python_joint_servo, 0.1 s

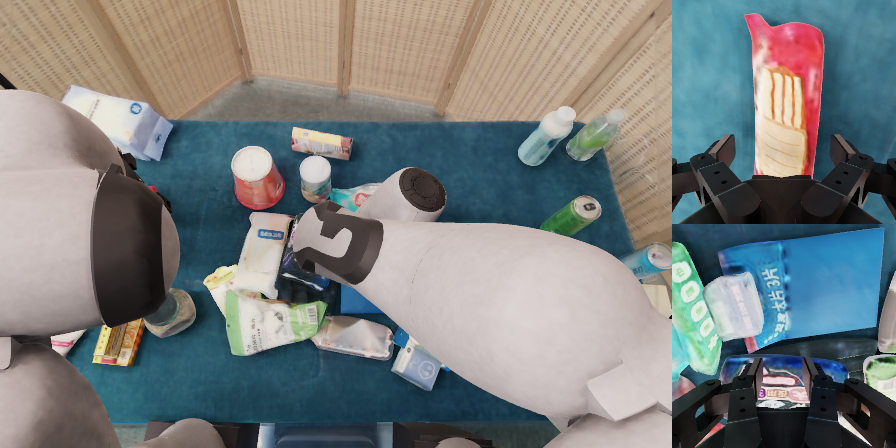R joints 51 9 -20 -148 49 160 38, 402 -18 83, 3 26 -96, -99 12 0, 36. L joints -20 28 37 -136 -39 154 -16, 454 435 31, 0 1 -100, 36 -93 -1, 85. Camera 147 2 851, 38 1 -93, 6 -100 2
right.servo_j([0.898, 0.165, -0.348, -2.575, 0.853, 2.788, 0.655])
right.gripper.move(0.036)
left.servo_j([-0.353, 0.487, 0.654, -2.379, -0.685, 2.687, -0.280])
left.gripper.move(0.085)

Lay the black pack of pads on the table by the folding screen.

left.servo_j([-0.447, 0.357, 0.785, -2.410, -0.547, 2.594, -0.340])
